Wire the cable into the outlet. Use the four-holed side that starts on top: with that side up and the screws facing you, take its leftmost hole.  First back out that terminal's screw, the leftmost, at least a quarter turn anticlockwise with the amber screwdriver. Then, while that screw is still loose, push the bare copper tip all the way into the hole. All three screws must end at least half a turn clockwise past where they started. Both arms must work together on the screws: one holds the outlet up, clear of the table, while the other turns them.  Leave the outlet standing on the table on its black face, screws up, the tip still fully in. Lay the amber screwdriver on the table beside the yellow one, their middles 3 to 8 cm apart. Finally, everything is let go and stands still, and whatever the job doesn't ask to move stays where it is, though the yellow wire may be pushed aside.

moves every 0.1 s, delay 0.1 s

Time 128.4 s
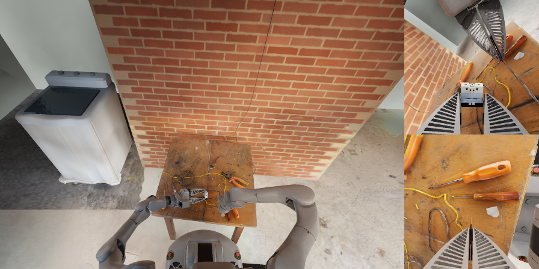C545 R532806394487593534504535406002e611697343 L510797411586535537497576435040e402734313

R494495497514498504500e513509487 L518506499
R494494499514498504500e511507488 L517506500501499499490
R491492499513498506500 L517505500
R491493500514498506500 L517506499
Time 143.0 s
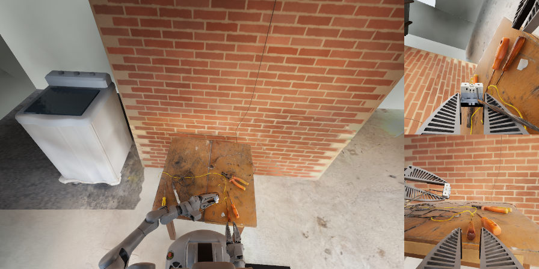C545 R550815373492503600600499508033e569756231 L527796404586525544490593465040e404741307

R499505518
R499503511
R499502510
R499503511
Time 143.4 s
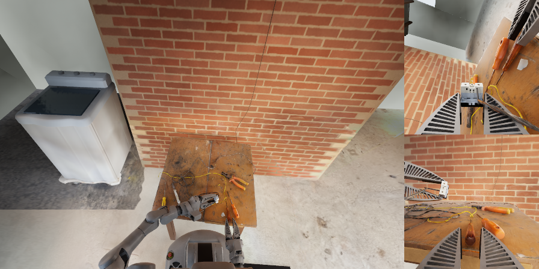C545 R549816378492503600600499508033e568759235 L527796404586525544490593465040e404741307

R499503512
R500503507
R500502505
R500503505
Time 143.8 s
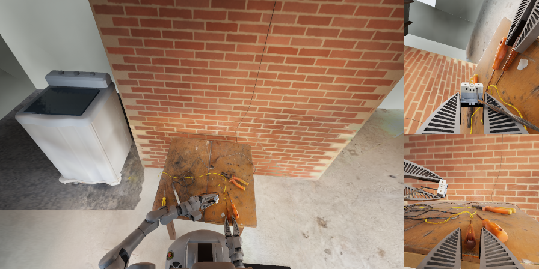C545 R549816382492503600600499508033e567760237 L527796404586525544490593465040e404741307

R499503506
R499502506
R499502506
R500503506
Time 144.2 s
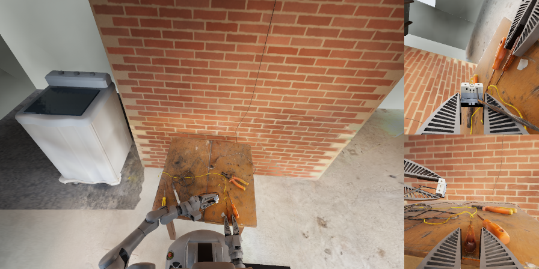C545 R549817384492503600600499508033e567761239 L527796404586525544490593465040e404741307

R500503504
R500502502
hold
hold
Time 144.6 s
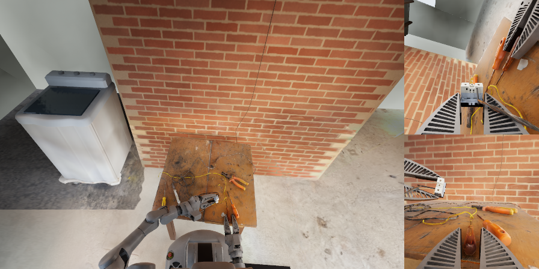C545 R549817385492503600600499508033e567761240 L527796404586525544490593465040e404741307

hold
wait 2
R500500500500500500492
R500500500500500500492
R500500500500500500484
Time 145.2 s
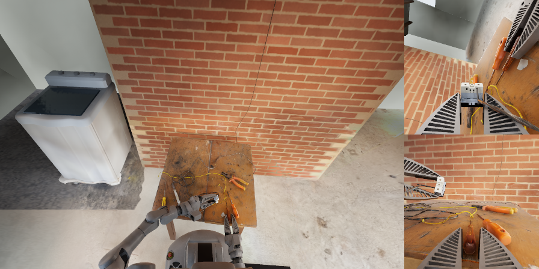C545 R549817385492503600600500508027e567761240 L527796404586525544490593465040e404741307

R500500500500500500485
R500500500500500500486
R500500500500500500492
R500500500500500500492
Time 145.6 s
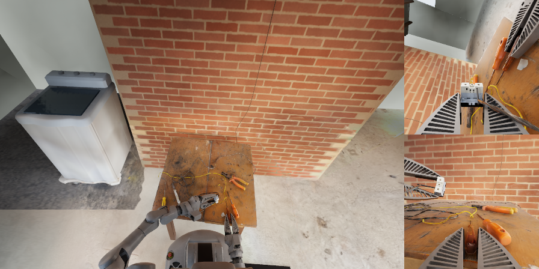C545 R549817386492503600600500508023e567761240 L527796404586525544490593465040e404741307

R500500500500500500492
hold
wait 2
R501493486 L499498501
R502487472 L499497502
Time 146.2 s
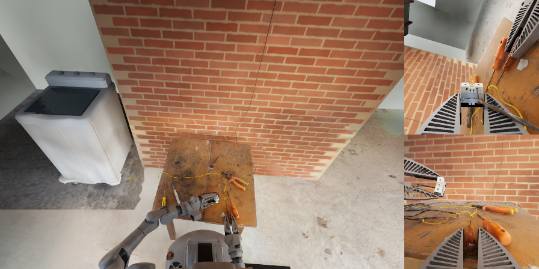C545 R549817385492503600600500508023e567761238 L527796404586525543490593465040e404741307

R501478477500499494490 L499496502500499501490
R500468489501497489490 L498496503
R499472495502496483490 L497497503501499501490
R497480494502495478490 L497498503
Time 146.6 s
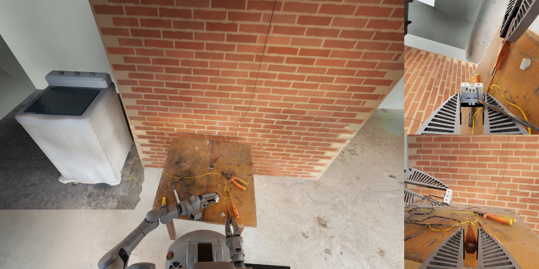C545 R548807379489503599599490511023e571755229 L527794404586526544489593466040e403740307

R497485495502494477490 L497498503
R497486495503494478490 L497499504500499501490
R497487496503494478490 L497497504501499502490
R496487496503494477490 L497496504
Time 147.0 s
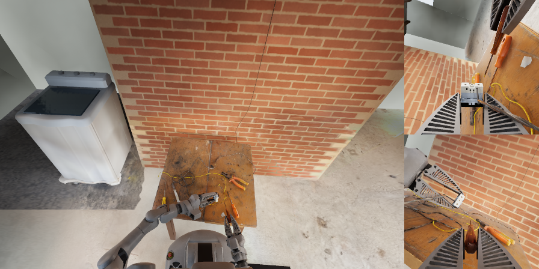C545 R545800377481503598589459518023e576751225 L526794405586527544488594467040e403740307

R496487496503494477490 L497497504
R496488496503494477490 L497498504
R496489496503494477490 L498496505501499501490
R496489496503494477490e519489494 L498496505
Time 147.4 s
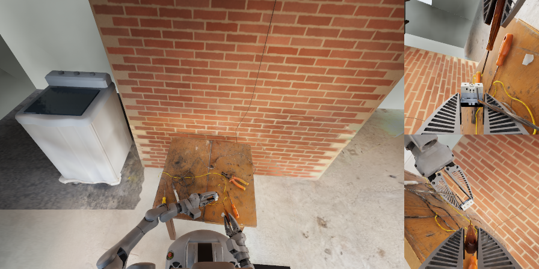C545 R543795376474506596569431523023e581747222 L525792406585527545487594467040e402739307

R496488496503494478490e520488494 L497497505
R495488496503494477490 L497497504501499501490
R495488496503494477490 L497497504
R496488496503494478490 L497497504501499501490
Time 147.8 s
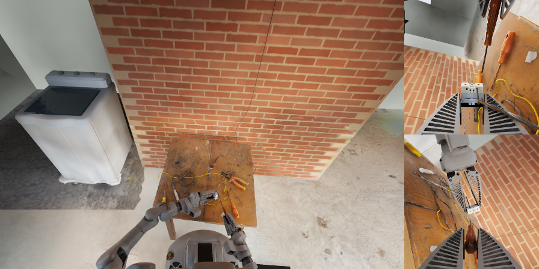C545 R540790375469511594542412524023e587743220 L525791407585528546486594468040e402739307

R496488496503494477490 L497498504
R496488496503494477490 L497498504501499502490
R496487497503494478490 L497497504
R495487497503493478490 L497496504
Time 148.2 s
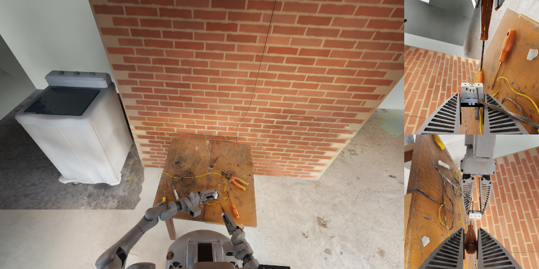C545 R538786374465518592509403522023e592740218 L524790408584528546485594469040e402738307

R498491498502496487490e514493502 L497498504
R500496499501499496490 L498499503
L499500502
L499500502
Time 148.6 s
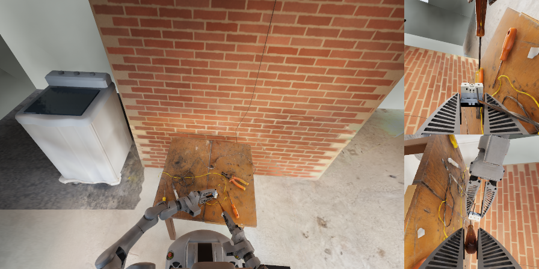C545 R538783373464521591494402520023e596738218 L524789409584529547485594470040e401738307

L498500502
L499500502
hold
hold
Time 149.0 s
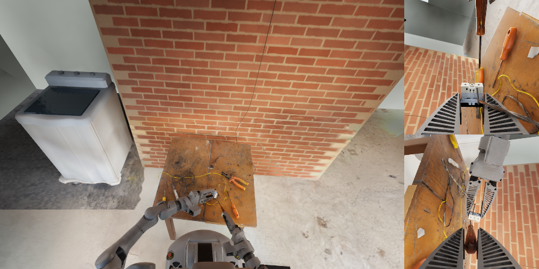C545 R537783373464521591493402520023e596737218 L524789409584529547485594470040e401738307

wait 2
L501499496
L502498493
L503500491
L502501494
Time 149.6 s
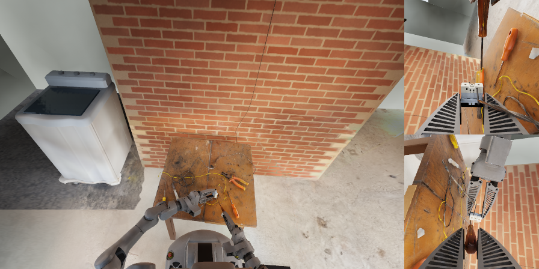C545 R537783373464521591493402520023e596737218 L524788408583529547485594470040e401738306

L501501495
L501501494
L502501493
L502501493
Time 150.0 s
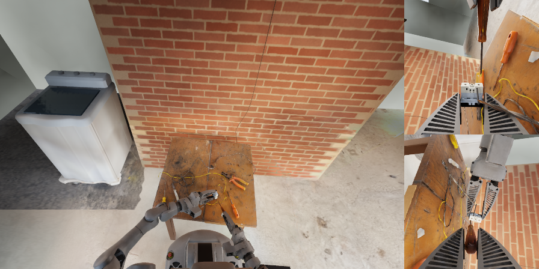C545 R537783373464521591493402520023e596737218 L525788406583528547485594470040e400738305

L502501494
L501502496
L500502498
L500502498
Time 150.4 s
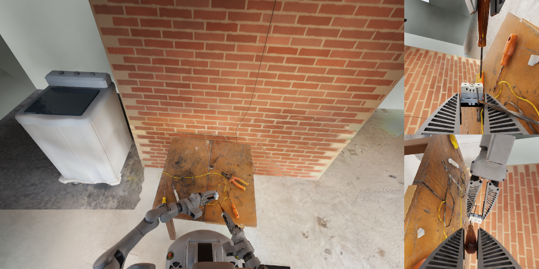C545 R537783373464521591493402520023e596737218 L526788405583528547485594469040e400738304

L500502498
L500502498
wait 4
R500499500500500499490e500500500
R500498500502499497490e499500500
R499497501503498494490e498501500
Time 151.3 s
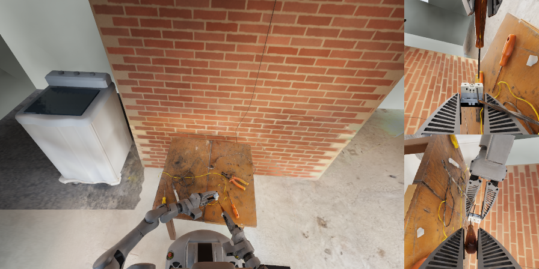C545 R537783373464521591492402519023e596737218 L526788405583529547485594469040e400738304

R498496501505497491490e498501499
R499493502507497489490e497501499
R499493502508497487490e496501499
R498493501508496484490e495501499
